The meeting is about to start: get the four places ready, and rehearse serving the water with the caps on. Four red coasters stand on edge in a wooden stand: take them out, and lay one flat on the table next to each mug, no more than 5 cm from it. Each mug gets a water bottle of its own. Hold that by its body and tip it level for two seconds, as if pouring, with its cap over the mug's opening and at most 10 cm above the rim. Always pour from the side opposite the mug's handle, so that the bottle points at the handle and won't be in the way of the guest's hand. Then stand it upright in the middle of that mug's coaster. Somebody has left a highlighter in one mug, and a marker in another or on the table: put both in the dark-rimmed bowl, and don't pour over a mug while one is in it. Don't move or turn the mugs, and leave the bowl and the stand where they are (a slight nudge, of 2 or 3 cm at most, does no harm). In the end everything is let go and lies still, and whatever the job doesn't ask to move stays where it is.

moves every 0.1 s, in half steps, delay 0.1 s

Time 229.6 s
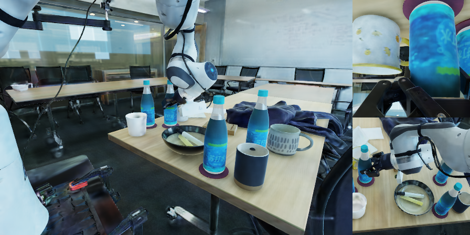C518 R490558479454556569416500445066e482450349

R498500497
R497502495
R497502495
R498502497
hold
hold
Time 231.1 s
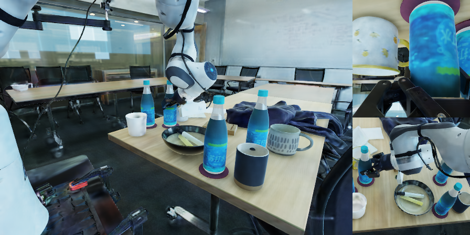C518 R490558478454556569417500445074e482450349

R502506503500500500517
R502506503500500500507
R502506503
R502506503
R502506503
R502506503
R501506504
R501504504
R501504504
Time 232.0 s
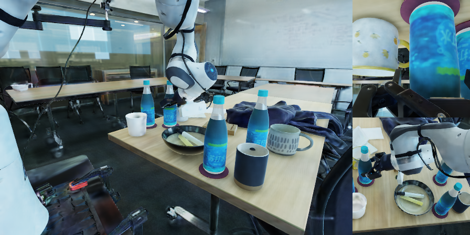C518 R490559478454556569417499445091e482450348

R512492489
R524480472
R541456443
R552434416
R559422402
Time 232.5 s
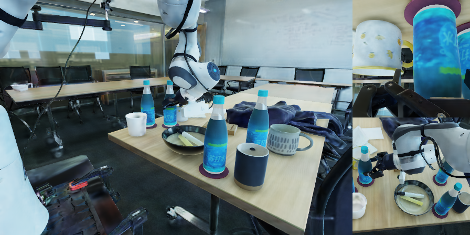C518 R495556475455555570416499446091e482448346

R558422393
R536442410496496498500
R516464431493496497500
R498482451492496498500
R490490461492496498500
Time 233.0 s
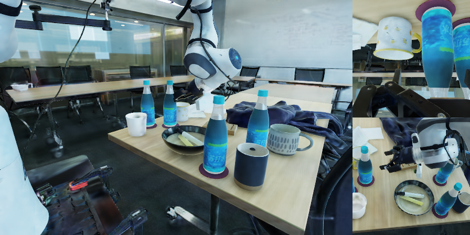C518 R506546464455553572416501446091e481441337

R491492465493496500500
R495490465493498500500
R496490466494498499500
R495490467494498499500
R490492471494498499500
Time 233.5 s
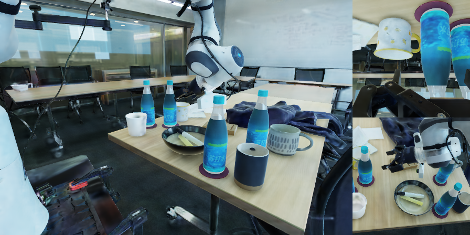C518 R507545462455554571416501446091e480440337

R488494472494498499500
R487496473494498499500
R488496475494498499500
R490496478
R492494484
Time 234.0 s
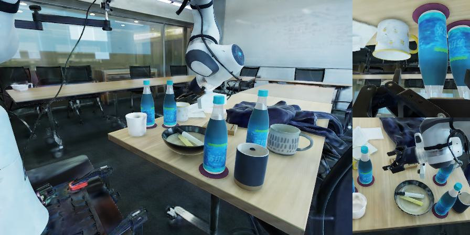C518 R506544460455555570416500445091e480439336

R494496492
R497498499
R498498504
R499500506
R502500506
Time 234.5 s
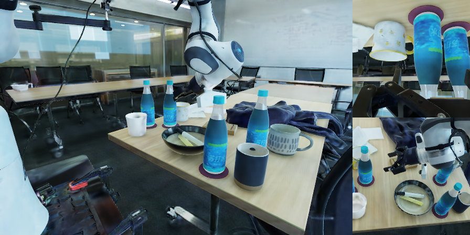C518 R505544458454556569417500445091e478437335

R503502505
R503502505
R503502505
R503502505
R503502505
R503502505
R503502505
R503502505
R505502504
R505500504
R505500504
R505500504
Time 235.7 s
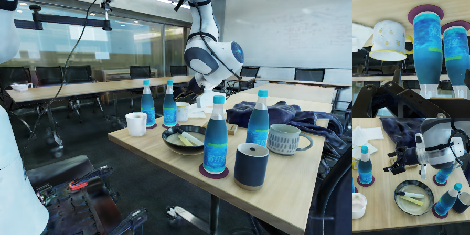C518 R505544458454556569416499445091e479437335

R502500503
hold
hold
hold
hold
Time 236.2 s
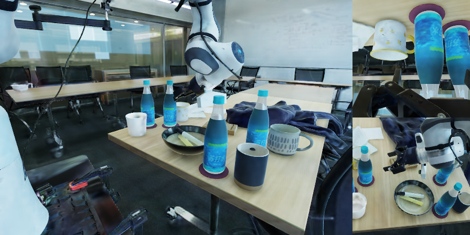C518 R506544459454556569416500445091e479437335

hold
hold
hold
hold
hold
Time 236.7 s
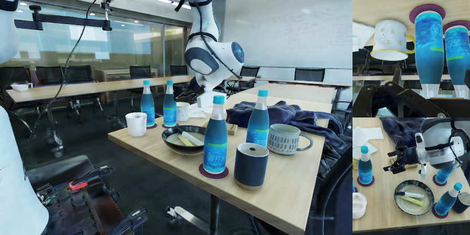C518 R506544459454556569416500445091e479437335

hold
hold
hold
hold
hold
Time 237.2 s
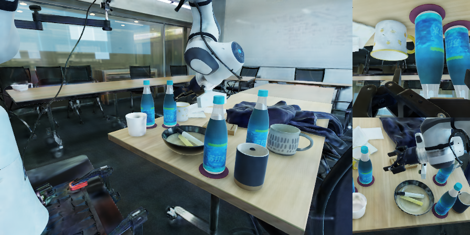C518 R506544459454556569416500445091e479437335

done
